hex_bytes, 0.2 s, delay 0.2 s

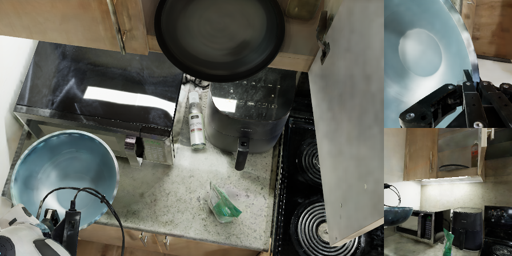R -357 1243 224, 5 95 30, -9 30 -95, 6. Camera 1532, 0 92 39, 100 0 0

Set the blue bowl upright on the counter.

7FC8709498057FB805FEC
